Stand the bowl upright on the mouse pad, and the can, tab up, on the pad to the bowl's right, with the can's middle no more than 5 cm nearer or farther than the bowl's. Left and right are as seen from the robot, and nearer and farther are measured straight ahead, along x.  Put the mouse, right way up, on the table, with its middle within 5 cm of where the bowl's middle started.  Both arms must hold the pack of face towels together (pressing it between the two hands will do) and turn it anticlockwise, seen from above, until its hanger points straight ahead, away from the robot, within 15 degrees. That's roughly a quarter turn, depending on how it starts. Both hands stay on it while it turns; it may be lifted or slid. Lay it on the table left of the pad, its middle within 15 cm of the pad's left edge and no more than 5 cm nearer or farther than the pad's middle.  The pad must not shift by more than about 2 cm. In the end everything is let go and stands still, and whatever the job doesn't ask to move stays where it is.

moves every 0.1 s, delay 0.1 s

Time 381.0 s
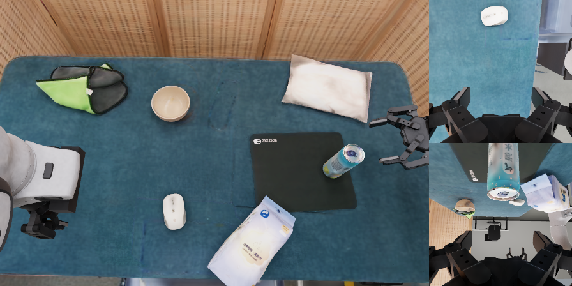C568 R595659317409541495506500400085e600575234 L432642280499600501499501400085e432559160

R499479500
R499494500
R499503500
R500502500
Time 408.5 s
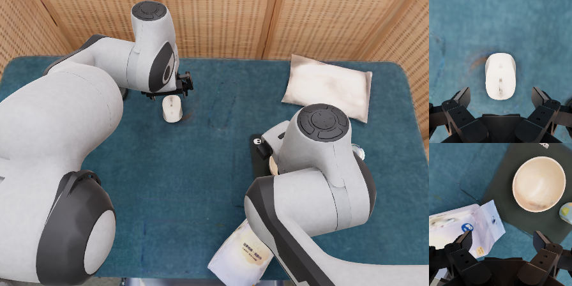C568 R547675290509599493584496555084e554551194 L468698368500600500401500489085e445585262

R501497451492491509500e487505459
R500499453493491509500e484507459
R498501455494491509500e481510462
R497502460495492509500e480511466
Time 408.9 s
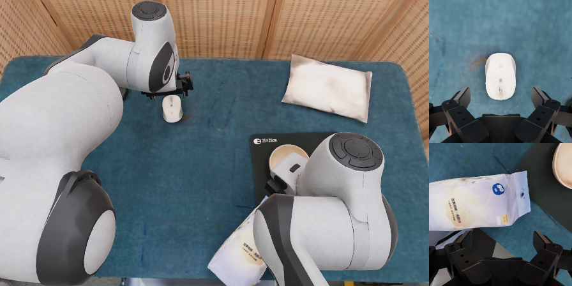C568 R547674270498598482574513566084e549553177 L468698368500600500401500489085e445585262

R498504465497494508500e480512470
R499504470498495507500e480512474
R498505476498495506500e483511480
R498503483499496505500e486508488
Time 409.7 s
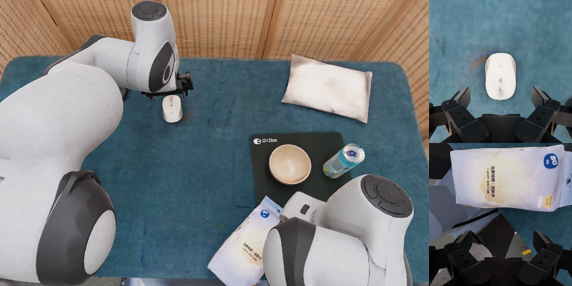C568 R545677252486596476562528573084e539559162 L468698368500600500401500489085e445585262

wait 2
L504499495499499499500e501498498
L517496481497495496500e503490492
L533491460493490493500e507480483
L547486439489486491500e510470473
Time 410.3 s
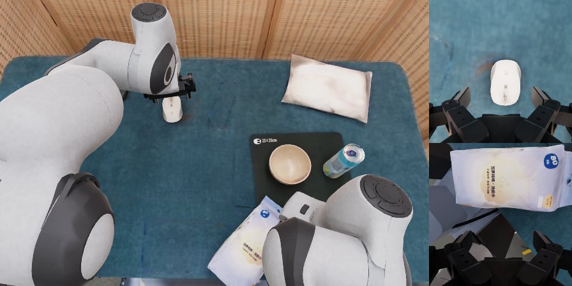C568 R545677252486596476562528573084e539559162 L473697363505600496402504483085e446582260

L554483424487483490500e510465465
L554482413485481489500e507464459
L551481404483479489500e504464454
L546480402481479490500e501467452
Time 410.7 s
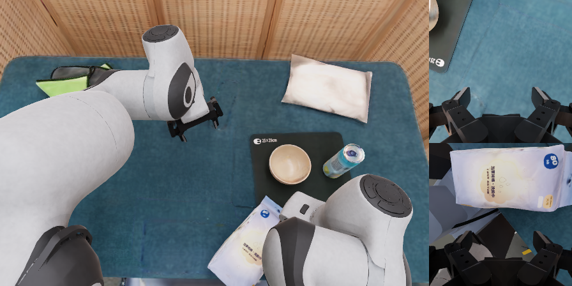C568 R545677252486596476563528573084e539559162 L495690330523595479411512456085e448569246

L538481406481480492500e498472453
L530484415483482494500e495477457
L521488428485485496500e493482462
L514491446489489497500e493488471
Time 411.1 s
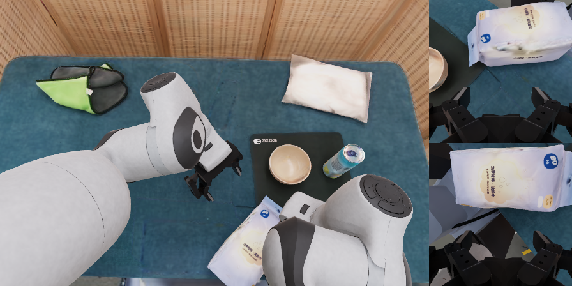C568 R545677252486596476563528573084e538559162 L510682292540584464428505431085e447558228

L508494469493494498500e496494484
L503497490497497499500e499498495
hold
L501500502
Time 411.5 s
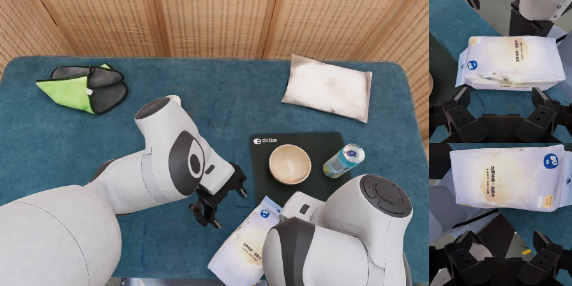C568 R545677252486596476563528573084e538559162 L513680280546580461434500425085e446555220

hold
hold
hold
hold
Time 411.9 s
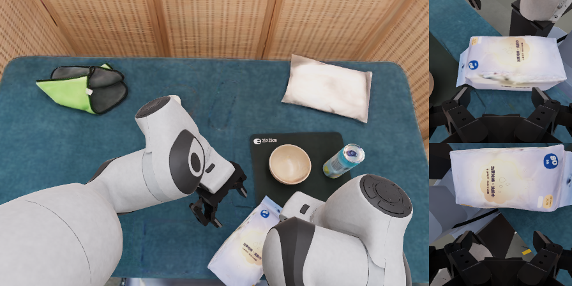C568 R545677252486596476563528573084e539559163 L513680280546580460434500425085e446555221

hold
R501511500 L503511499
R502523500 L505523497
R502533500 L506533497501501500500
R501533500500501500500 L505533498
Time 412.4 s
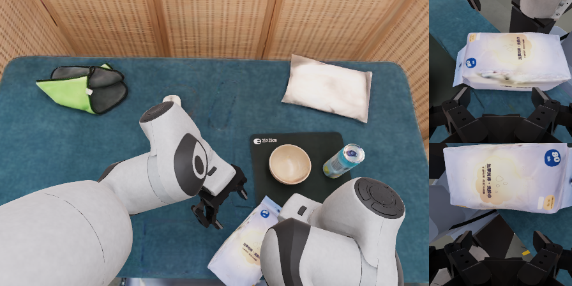C568 R545683252486596476563528573084e540557168 L514686280545580460434500425085e448557224

R500530501 L504529499
R500527501 L503526499
R500519501 L503519500
R497513503 L505513498
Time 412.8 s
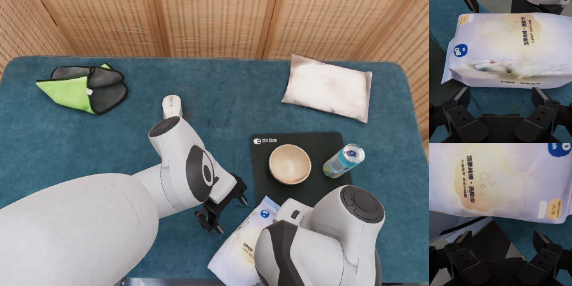C568 R545695252486596476563528572084e543553181 L515698278545580460434500425085e452561231

R494510504 L507509496
R493510505 L507511495
R496507503 L504508497
R497502504 L504503498
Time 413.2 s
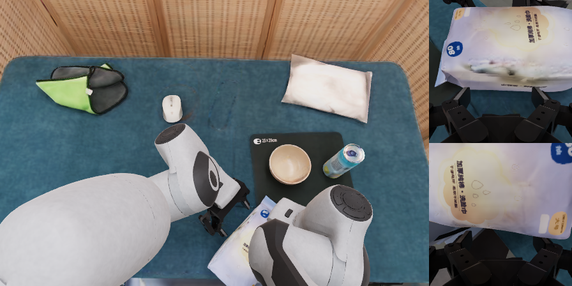C568 R543699254486596476563528572084e545551189 L517703277545580460434500425085e455562233

R496499504 L505499497
R495499504 L506499495
R495500504 L505500495
R494500505 L506500494
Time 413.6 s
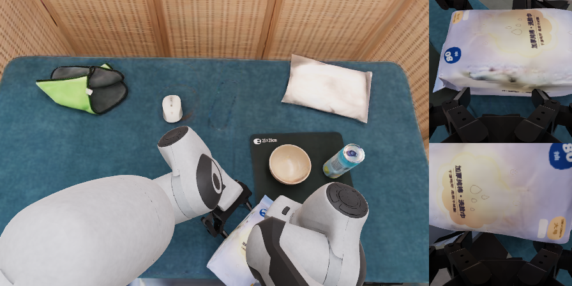C568 R542699255486596476563528572084e545551191 L519703276545580460433500425085e455563233

R492500506 L508499493
R493499505 L507499494
R494499505e496501502 L507499494
R494499504 L507499494
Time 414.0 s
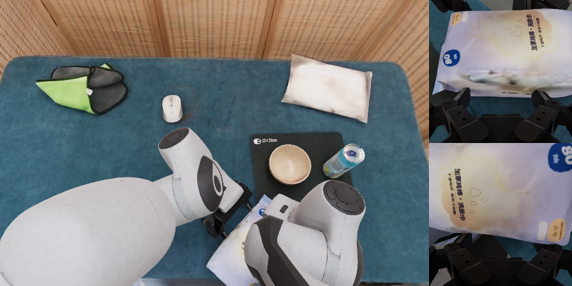C568 R542699256486596475563528572084e545551192 L519703276545580461434501425085e455562233

R494499504 L507499494
R494499504 L508499494
R494499504 L508499494
R494499504 L507499494
R494499504 L507499494
R494490505503499504500 L507489494499498500500
R495480506506498507500 L506480493499496499500
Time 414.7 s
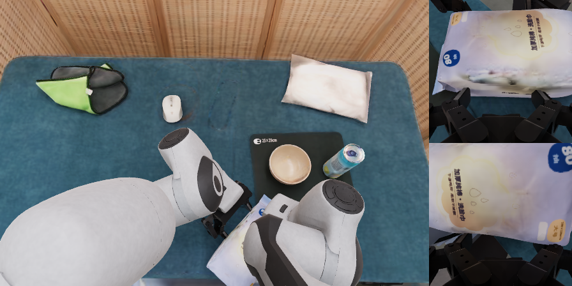C568 R542699256486596475563528573084e544552191 L519703276545580461434500425085e455562232

R495471508504494505500 L505471492499491499500
R495469509502489502500 L503468491499488499500
R491475521500486501500 L499474500499485499500
R489480531500485501500 L498479510499484499500
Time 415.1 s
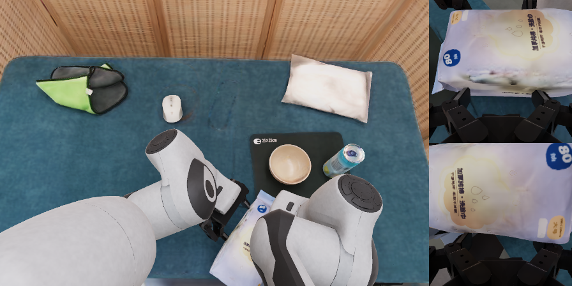C568 R542689259485596478552527581084e542553182 L517693275549581468445500416085e450557224

R489490523499492501500 L502489507499491498500
R487496523499494501500 L502494510499493499500
R487498528500491501500 L502495514499491499500
R486498526500493501500 L501495514500493499500
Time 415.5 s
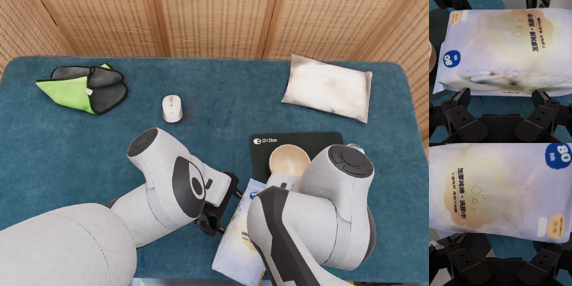C568 R541686269488596475539527588084e544552189 L514690281554581476459500409085e447555221

R486499526499494501500 L502495514499493498500
R487499528501491500500 L503497515499491498500
R485498526501493501500 L502497514499492498500
R485500525499494501500 L503496514499492498500
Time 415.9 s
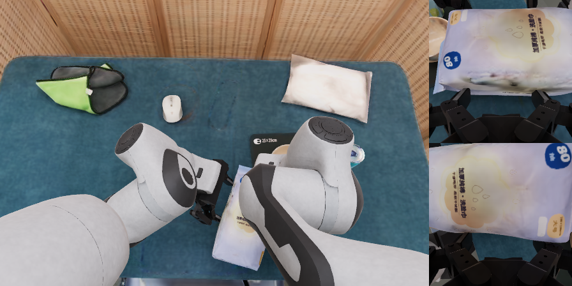C568 R538686280491596474528527592084e549551201 L510690289556581483470500404085e447556222

R486499528500491500500 L504495516499491498500
R484498525500493501500 L503495514500492499500
R484500524499493501500 L503495514499493498500
R485500527500490500500 L504495516499490498500
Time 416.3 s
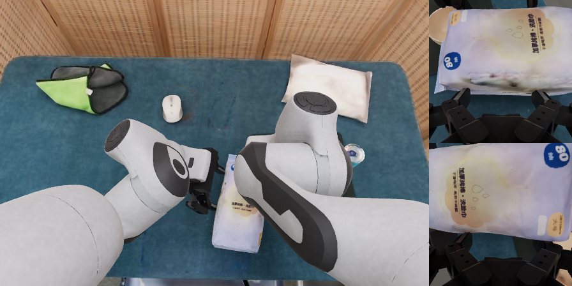C568 R536686290494596473517528595084e554553213 L507690295558581489482500402085e446556224

R483499524500493500500 L504496515500492498500
R483500522499498501500 L504496518500496498500
R483499525500498501500 L505495523
R478499534 L501495531499498498500
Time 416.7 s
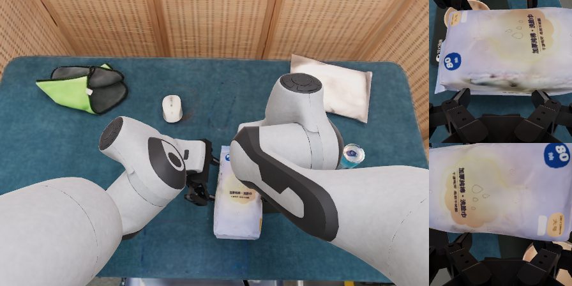C568 R534686300497596473508527596084e557555222 L504690303559581495491501400085e446557226

R478501533499498501500 L501495530499498498500
R479503530 L503498528499498498500
R479504529500498500500 L503500527499498499500
R482504517 L506499516
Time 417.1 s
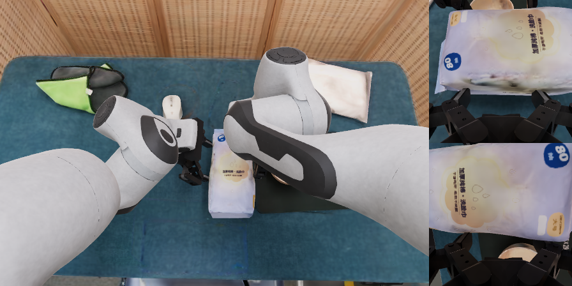C568 R529686314498596473505527596084e561561233 L500691315559581497495501400085e447560233

R485510510499499501500 L509504509499499498500
R487514506500498501500 L511508505500498498500
R486513507 L511508506
R487513503 L512507503
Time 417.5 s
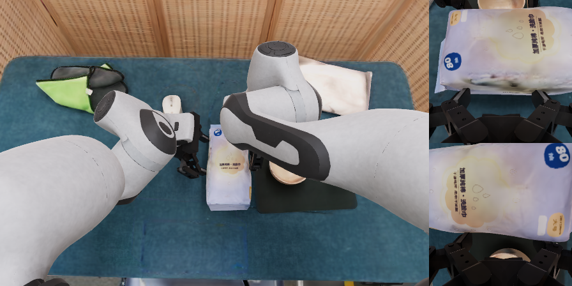C568 R528691319498596472502528596084e563565240 L498696320558581498497500400085e448563238

R488509499 L514504500
R487512499500500500500 L513506500500499497500
R488511500 L513505500
R488506500 L513500501
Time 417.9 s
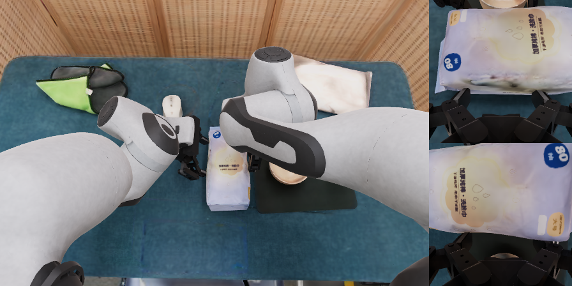C568 R528695319499596472502528596084e563567243 L498700320558581499498500400085e449565241

R488504500 L513498501
R487506499 L513500500
R487509499 L513502500
R488509500500500501500 L514502501
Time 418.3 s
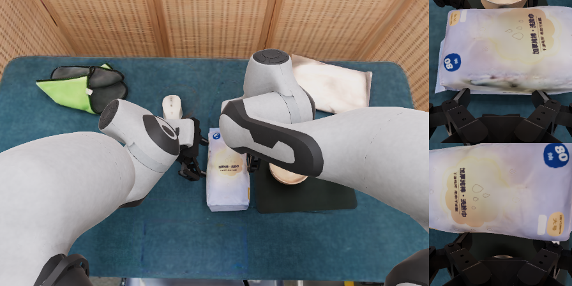C568 R528697319499596472501528596084e563568245 L498702320559581499498500400085e450566242

R486506500 L513501500
R485503499 L512500500
R485501499 L511499499
R486500499 L511498499
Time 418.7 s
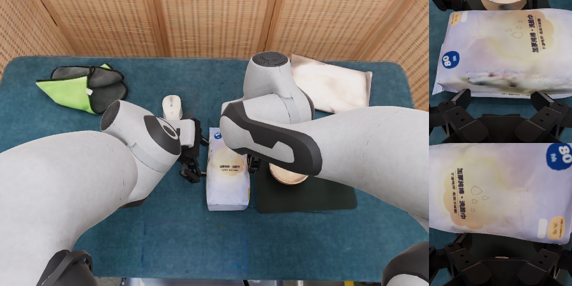C568 R528699320500596472501528596084e564569246 L498703320559581499498500400085e450567243

R486500499 L511497499
R486500499 L511497499
R486501499 L511497499
R487501499 L512497499
R487501499 L512497499
R492501499 L507498499
R496501499 L502498499
R502501499 L496498499
R508501499500499500500 L491499499
R512495499500499496500 L488495499
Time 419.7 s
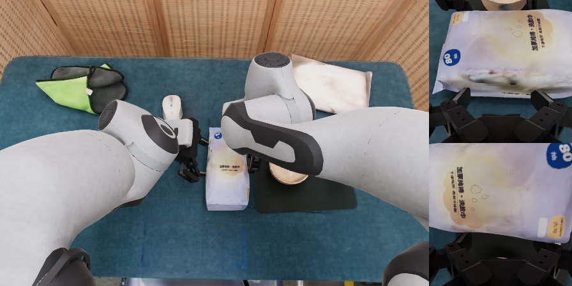C568 R528699320498596472501528596084e564569245 L497703320560580499498500400085e449567243

R514490499501498494500 L488490498
R511474498501498495500 L490474499
R508463498500499497500 L491463498
R507450498 L494451498
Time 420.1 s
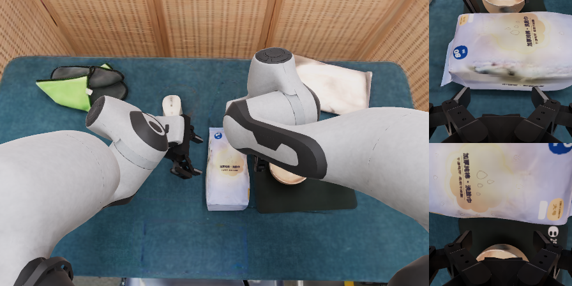C568 R533693320504596473500527596084e563566242 L493696321560580499498501400085e447564239

R505445499 L495448497
R504446498 L496448498
R504449497 L496450498
R502472498 L497473498
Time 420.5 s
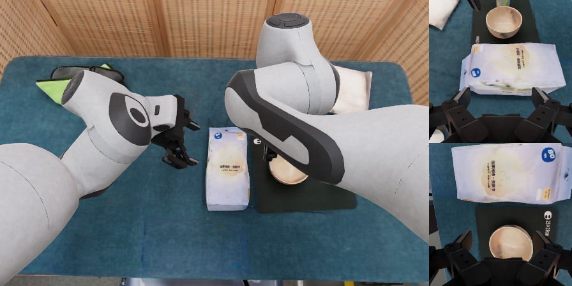C568 R535671320505596473501527596084e560560232 L491675321561579499498501400085e442557227

R501492498 L499494498
R500505498 L499508498
R501502500 L500503500
R502497500 L500497501
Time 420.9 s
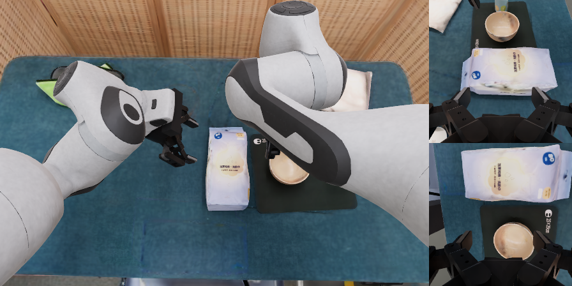C568 R535667319504596472500528596084e560559230 L491671320560580498498500400085e440555223

R502498499
hold
hold
hold
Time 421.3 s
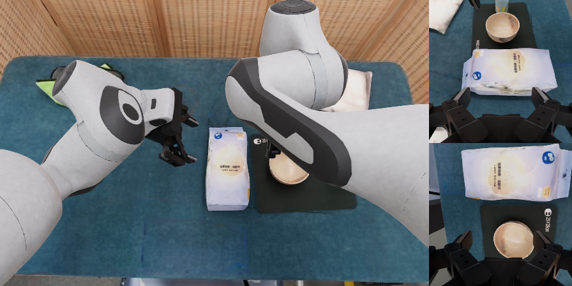C568 R535667319505596472500528596084e559559229 L491670320560580499498500400085e440555223

hold
hold
hold
hold
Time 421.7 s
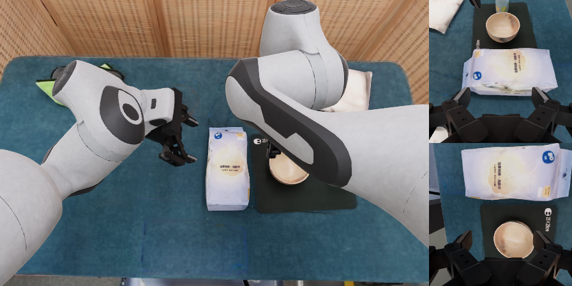C568 R535667319505596472501528596084e559558229 L491670320560580499498500400085e440555223

hold
hold
hold
hold
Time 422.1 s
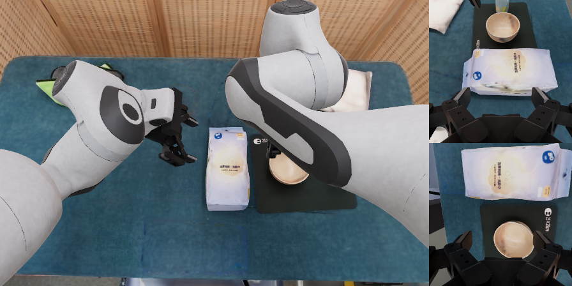C568 R535667319505596472501528596084e559558229 L491670320560580499498500400085e440555223

hold
hold
hold
hold
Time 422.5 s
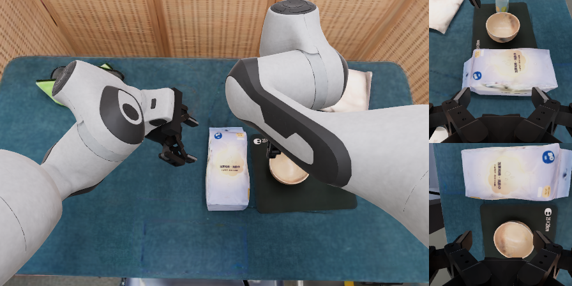C568 R535667319505596472501528596084e559558229 L491670320560580499498500400085e440555223

done
